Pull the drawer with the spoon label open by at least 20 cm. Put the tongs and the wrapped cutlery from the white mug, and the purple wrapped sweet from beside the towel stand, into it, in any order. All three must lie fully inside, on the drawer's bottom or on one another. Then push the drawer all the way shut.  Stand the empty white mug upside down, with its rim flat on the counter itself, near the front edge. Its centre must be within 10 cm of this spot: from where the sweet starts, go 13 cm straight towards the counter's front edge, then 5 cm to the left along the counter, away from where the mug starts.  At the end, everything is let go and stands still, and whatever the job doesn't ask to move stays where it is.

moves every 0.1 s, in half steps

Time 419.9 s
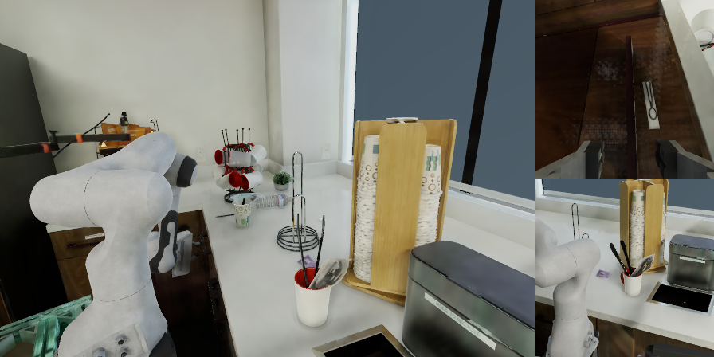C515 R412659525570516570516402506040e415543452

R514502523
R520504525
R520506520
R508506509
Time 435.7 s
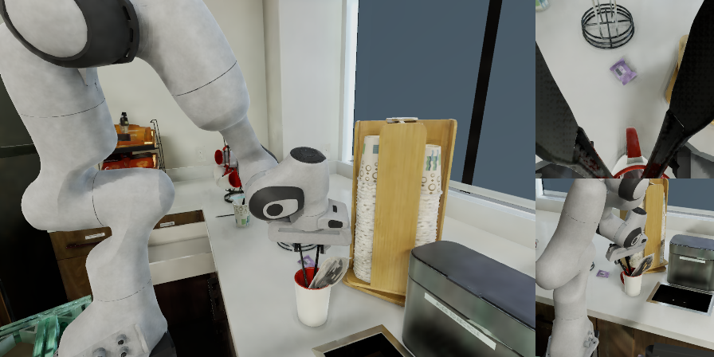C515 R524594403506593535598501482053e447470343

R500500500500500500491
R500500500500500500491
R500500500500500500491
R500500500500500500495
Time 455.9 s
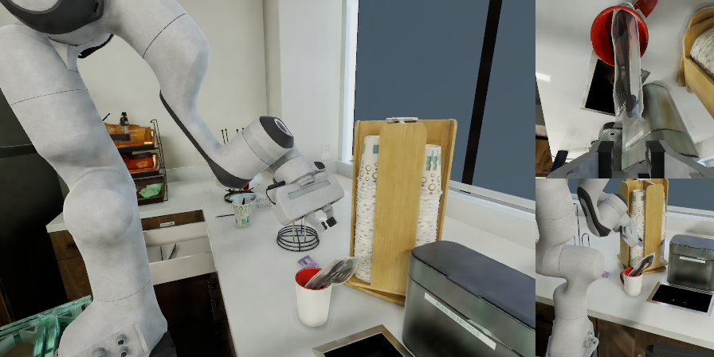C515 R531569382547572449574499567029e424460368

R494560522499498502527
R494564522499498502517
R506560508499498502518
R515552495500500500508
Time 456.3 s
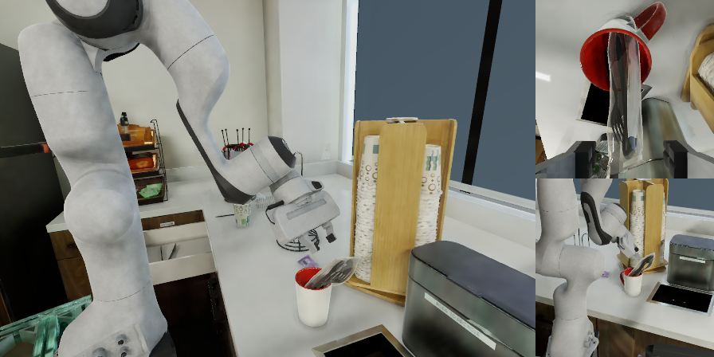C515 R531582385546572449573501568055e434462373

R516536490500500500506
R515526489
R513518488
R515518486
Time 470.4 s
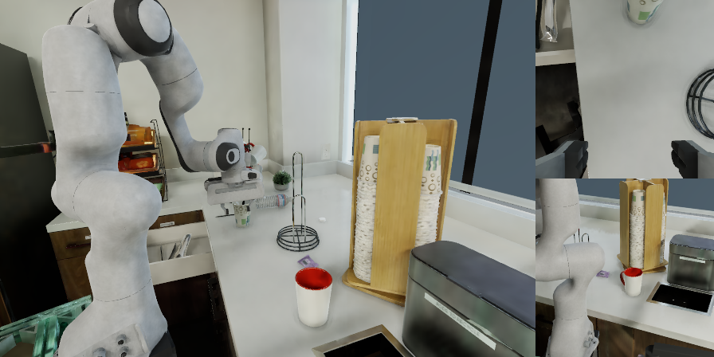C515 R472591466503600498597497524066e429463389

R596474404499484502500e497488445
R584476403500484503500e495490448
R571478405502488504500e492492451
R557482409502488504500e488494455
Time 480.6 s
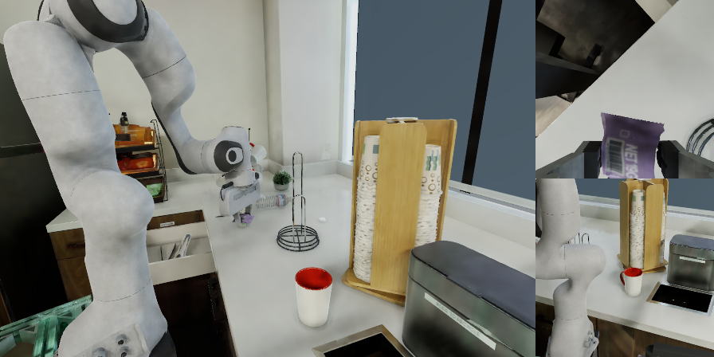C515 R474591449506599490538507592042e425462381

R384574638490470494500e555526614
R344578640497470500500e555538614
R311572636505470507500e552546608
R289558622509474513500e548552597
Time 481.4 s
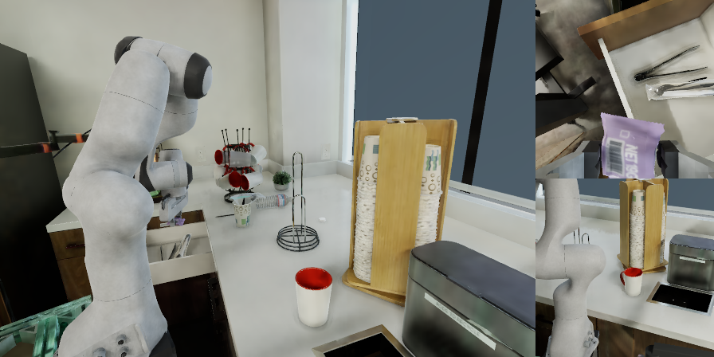C515 R402610491493600499504502600042e441478416

R472498511503498505500e511510509
hold
hold
hold
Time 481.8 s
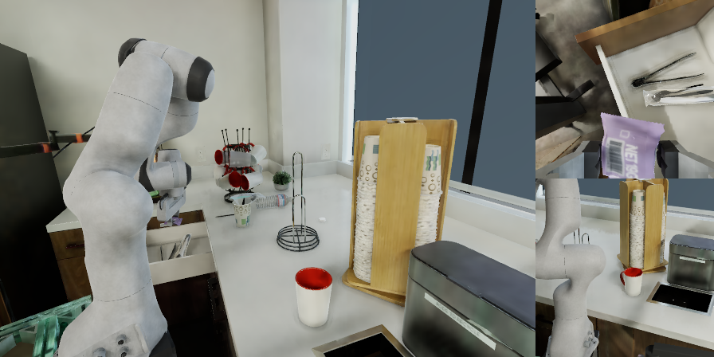C515 R400610491492600500504501600042e442479417

hold
hold
hold
hold
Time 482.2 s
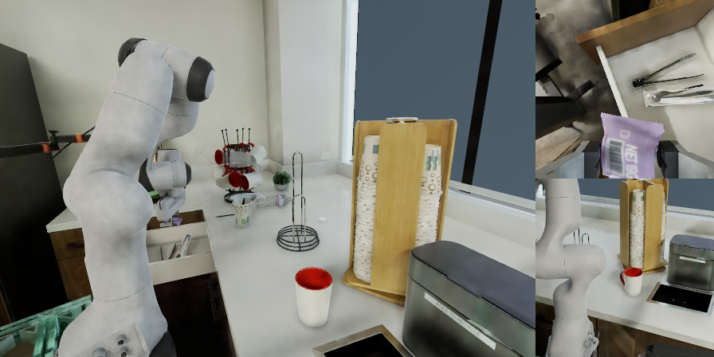C515 R400610491492600500504501600042e442479418

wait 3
R479516509500496503500
R459532520499492504500
R447544528499488507500
R453544533499488504500
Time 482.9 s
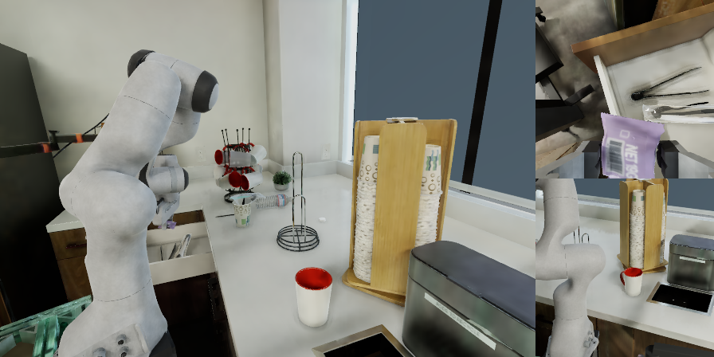C515 R391616495488599498497501600042e442486425

R458540530499488504500
R454540529499488504500
R451540529500488506500
R454542529499490504500
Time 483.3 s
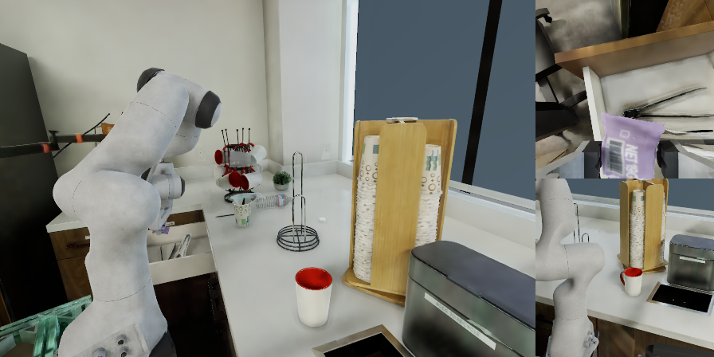C515 R381624500484599496488502599042e441496434

R454542529499490504500
R452542528499488504500
R453542530499488504500
R454542529499488504500
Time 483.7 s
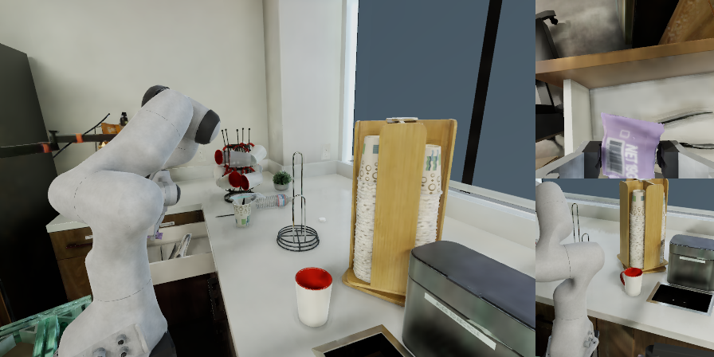C515 R371632505480598494480502598042e439507441

R453542530499488504500
R452542528500488506500
R458548524499490504500
R463554524499490504500
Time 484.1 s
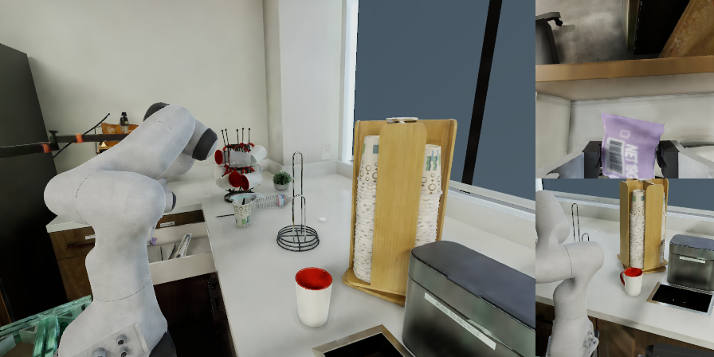C515 R362641510476597491472502596042e435519447

R474562517499492502500
R480566514500496500500
R491568508
R496562507
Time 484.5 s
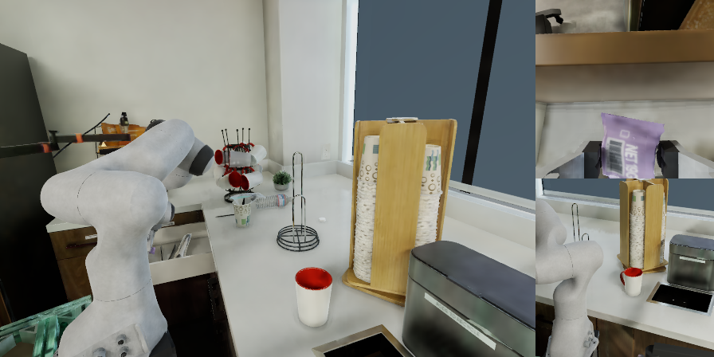C515 R358654511476596490470502595042e431530451

R500542506
R499532504
R499530504
R499534502
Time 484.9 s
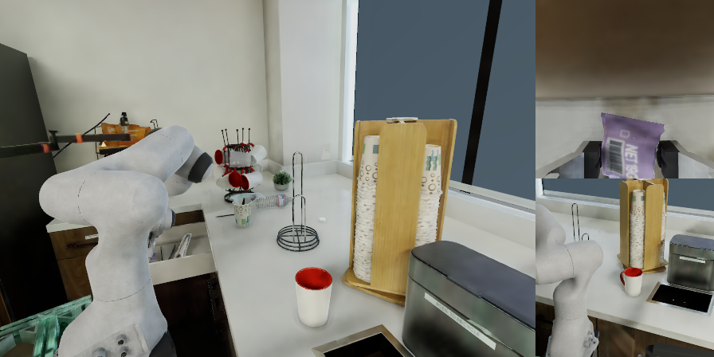C515 R358661512476597490470502595042e429536451

R502530501
R500514503
R500512503
R499516502
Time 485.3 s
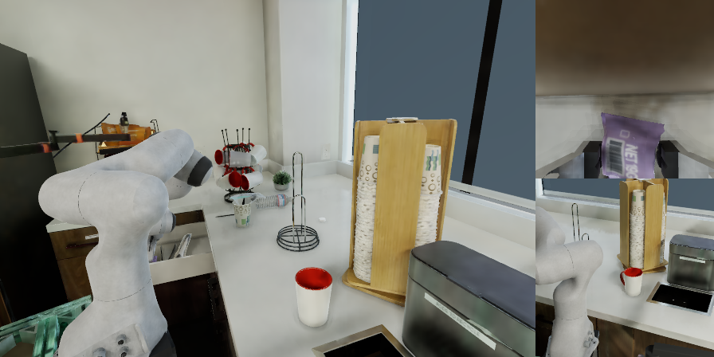C515 R358664512476597490470502595042e428539452

R500520500
R500518503
R500516503
R499512502503498500514
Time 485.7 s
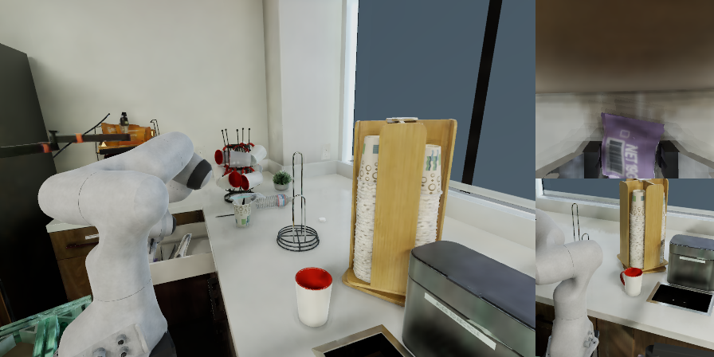C515 R358667512476596490470502595043e428541452

R499508502503498500507
R502502501501498498515
R502500501498498499508
R502500501500500500507
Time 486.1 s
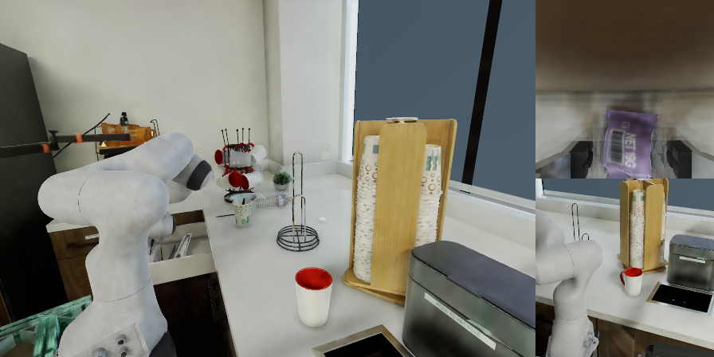C515 R358668512476597491469502595058e428542452

hold
hold
hold
hold
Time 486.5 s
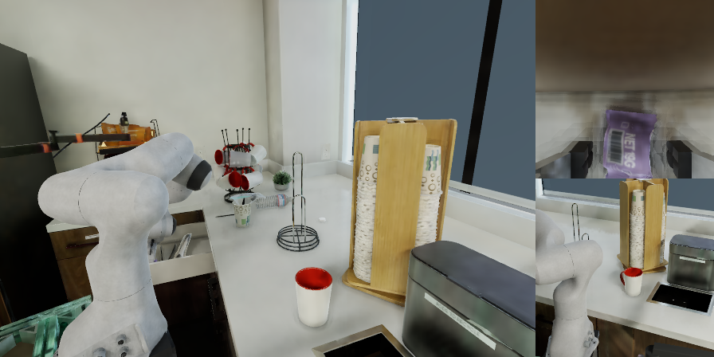C515 R358668512475596491469501595058e428541452

hold
R500466500
R500432500
R501392496500500497495
R505382491500502494495
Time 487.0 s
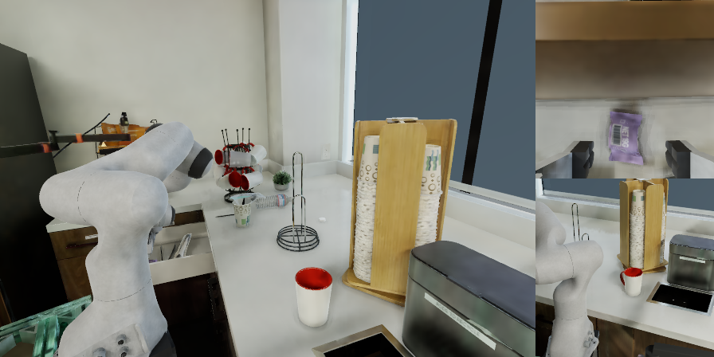C515 R358653513476597492470501595052e430530450

R498388487500504494494
R492394485498504493494
R472424481499504492494
R456448478501502493494
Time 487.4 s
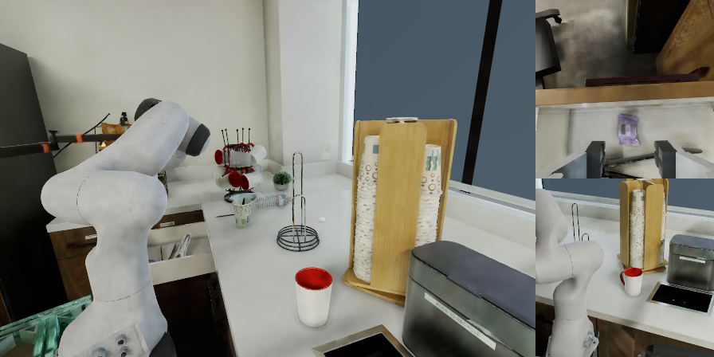C515 R354633510481598493472502596040e429514446

R438482473501502496494
R439496476501502496494
R440500480502502494494
R439502482502502494494
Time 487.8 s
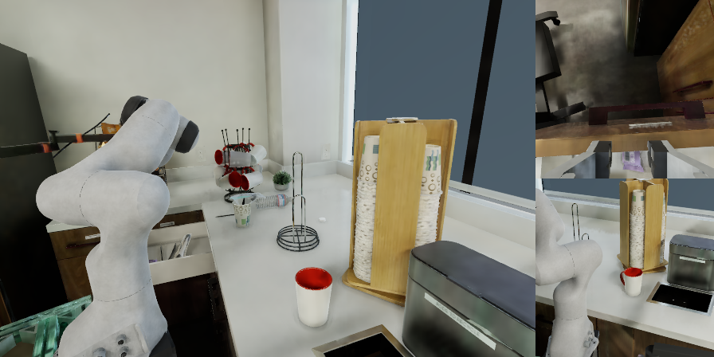C515 R341632505484598493474502596023e420512446

R438508483502500494494
R441514483504500493494
R451534487505502488494
R458550487505502485495
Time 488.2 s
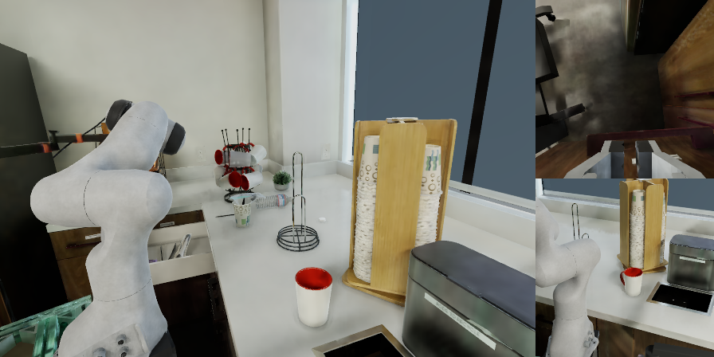C515 R329636500490599496474502597010e409514447

R476564498506500484495
R489568504507500482495
R502570507507500482500
R502568504507500482500
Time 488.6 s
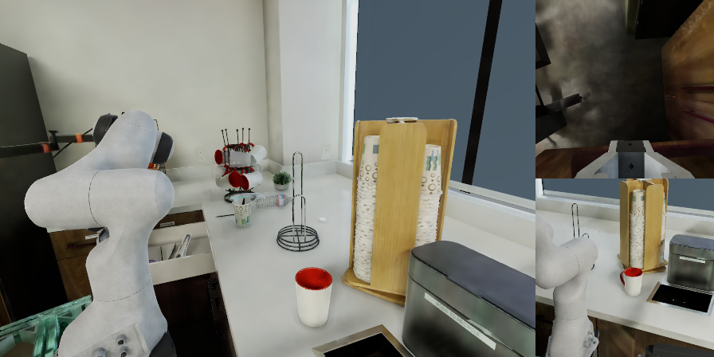C515 R328650500502600499474501597000e398523447

R503568505507500482500
R505568507509500484500
R516552512506500487500
R529536515505500488500
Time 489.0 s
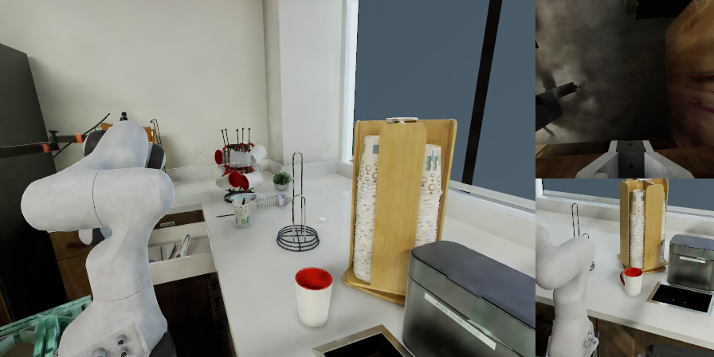C515 R330663501513599504474500597000e391531447

R541512520504500493500
R542502518502500494500
R500500500500500500505
R500500500500500500505
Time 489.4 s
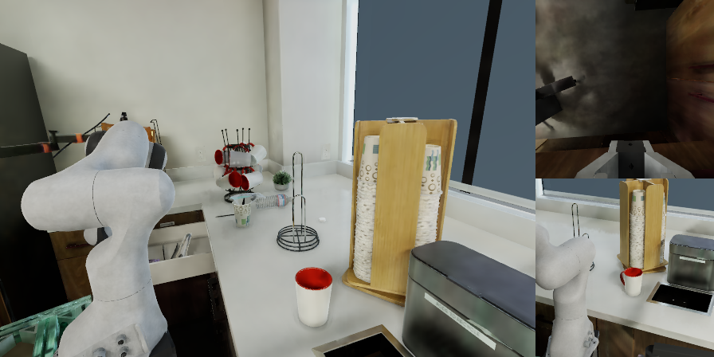C515 R333663502514599504474500597000e392532447

R490500494500500500505
R503502500500500497505
R502500504500500500505
R499500502500500500505
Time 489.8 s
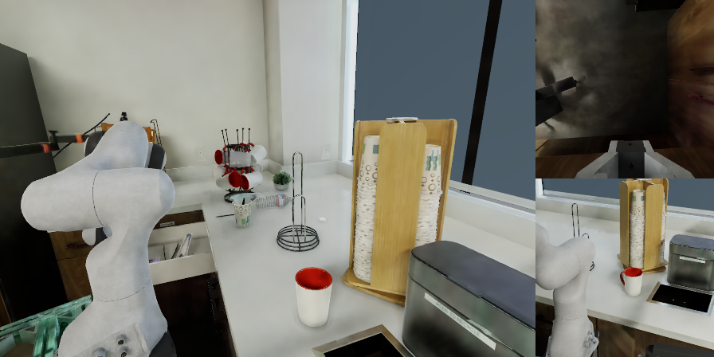C515 R333663502515599504474500597000e392532447

R498500499500500500505
R500500500500500500505
R500500500500500500505
R500500500500500500505
R507500504
R516500506
R520500507501500498500
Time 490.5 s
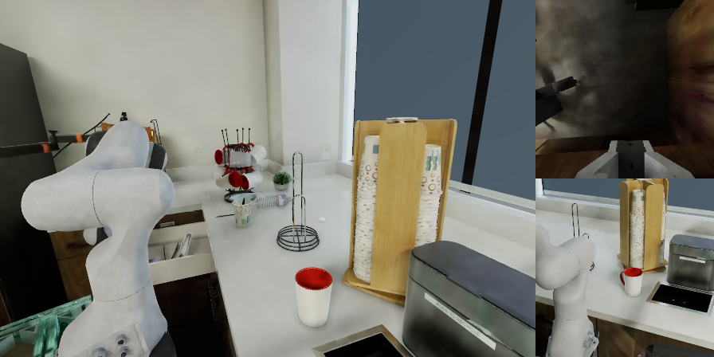C515 R335664502515599504475500597000e392532447

R520500504
R516498503
R522498506500498497500
R526498507
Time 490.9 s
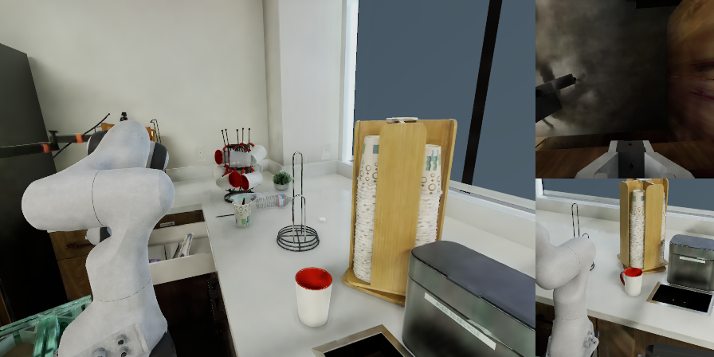C515 R337664503516599504474500597000e394531447

R525498508
R525498508503500497500
R528498508
R533498510503500497500
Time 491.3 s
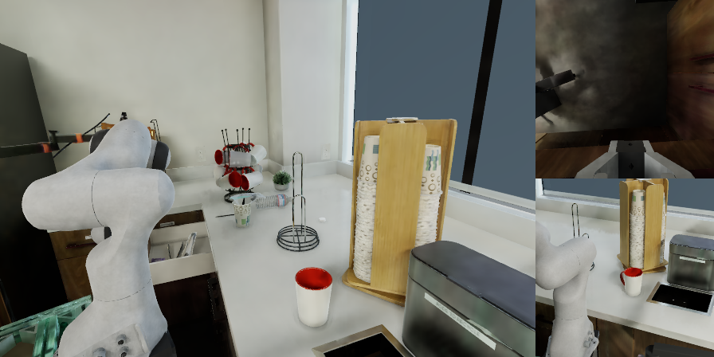C515 R341664505517598505474500597000e395531448

R539498513501498496500
R549498516
R554498517501500496500
R563496522502500494500
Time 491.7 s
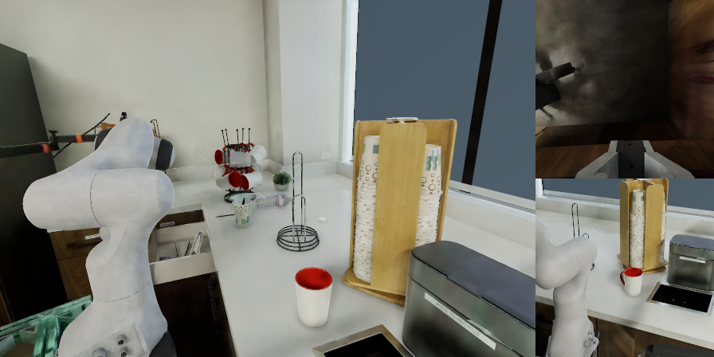C515 R350664508519598505474500596000e399529449

R568496525504498493500
R568496525502498494500
R568496525504498495500
R570496526504498495500
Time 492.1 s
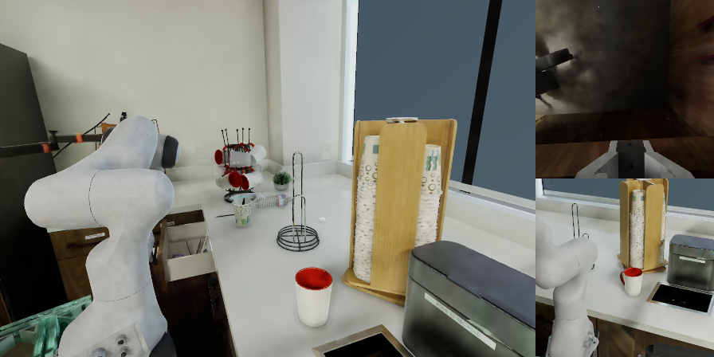C515 R364664512523597507473500596000e403528449

R570496526502498494500
R568496525502498494500
R567496526502498494500
R567496526502498494500
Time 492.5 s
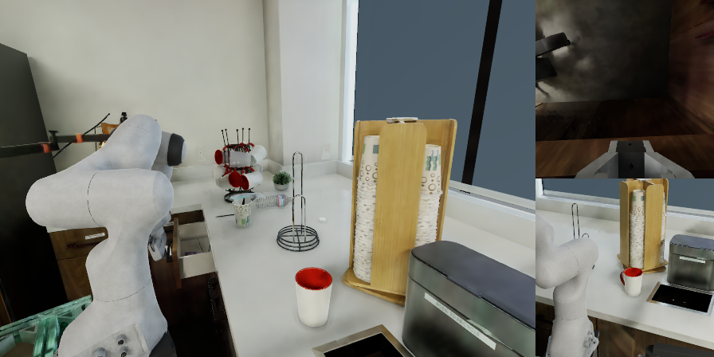C515 R377664517527596508472500596000e408527450

R567496526502498494500
R569496528504498495500
R569494528504498495500
R569494528502498494500
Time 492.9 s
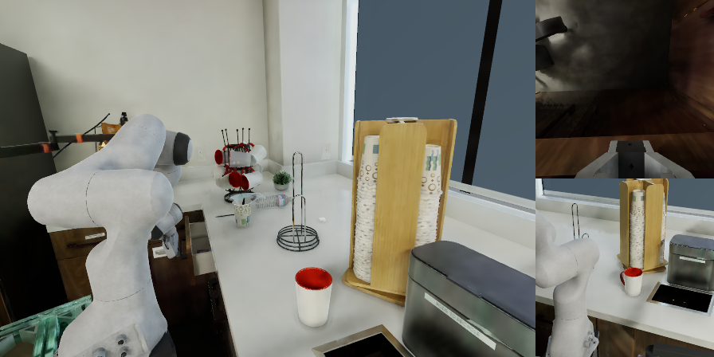C515 R391664522530595510471500596000e413527451

R569494528504498493500
R540496518
R534496516
R534498513500498497500
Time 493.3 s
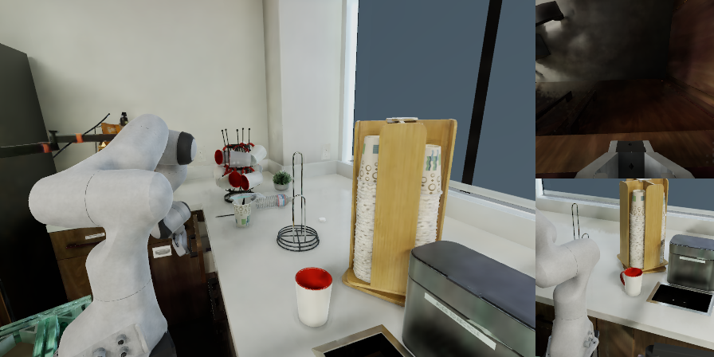C515 R400663525532594511470499595000e416528451

R542500515
R535500512
R526500509503500497500
R518500507
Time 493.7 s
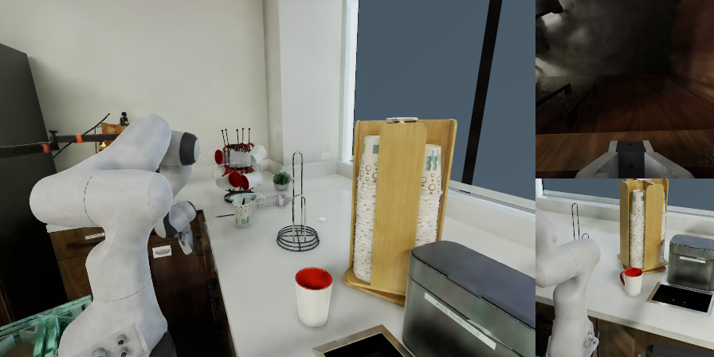C515 R406663527534593511470499595000e418528451

R518500507
R522500508500498497500
R523500510
R519500509
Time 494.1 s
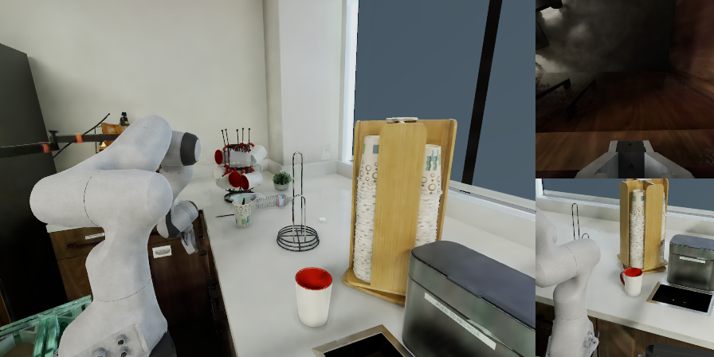C515 R409663528535593512469500595000e419529451

R518500507
R518500507
R513500506
R507500504
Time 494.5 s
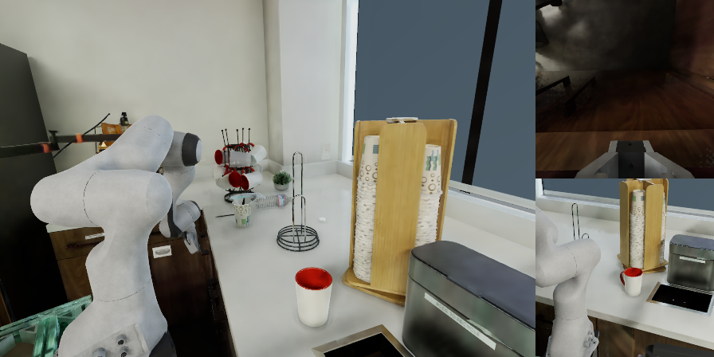C515 R411663529535593512469500595000e420529451

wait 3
R507500504
R513500506
R512498505
R513500506
